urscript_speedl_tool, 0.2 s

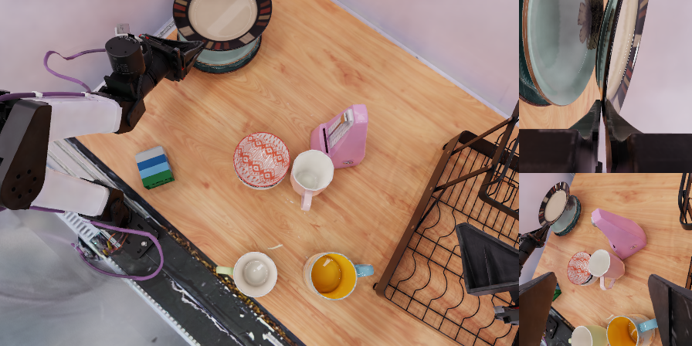R 268 405 23, 0 30 95, 80 58 -18, 86. L -141 648 458, 41 33 85, 15 -95 29, 4. Camera 763, 0 97 25, 100 0 0

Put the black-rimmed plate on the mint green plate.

speedl(in_tool([0.000, 0.000, 0.000, 0.00, 0.00, 0.00]), a=5) # right
rq_move(0) # right
speedl(in_tool([0.003, -0.028, 0.007, 0.01, 0.00, -0.01]), a=5) # left
rq_move(255) # left
